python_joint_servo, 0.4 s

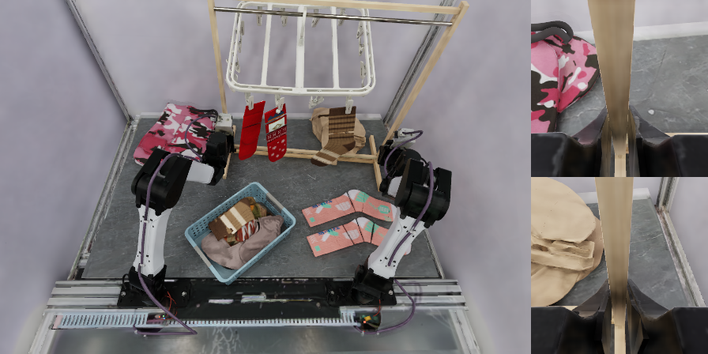R joints -25 115 50 58 -18 -3, 496 -468 103, 99 -9 -10, -9 -100 0, 12. L joints -23 125 69 50 -18 -2, 559 119 97, 99 -9 -13, -9 -100 0, 12. Camera -193 1 891, 57 -2 -82, -1 -100 2
right.servo_j([-0.430, 1.999, 0.874, 1.018, -0.322, -0.046])
right.gripper.move(0.012)
left.servo_j([-0.404, 2.184, 1.196, 0.868, -0.316, -0.028])
left.gripper.move(0.012)

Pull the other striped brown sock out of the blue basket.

right.servo_j([-0.471, 2.001, 0.887, 0.988, -0.337, -0.055])
right.gripper.move(0.000)
left.servo_j([-0.422, 2.232, 1.270, 0.852, -0.284, -0.020])
left.gripper.move(0.006)
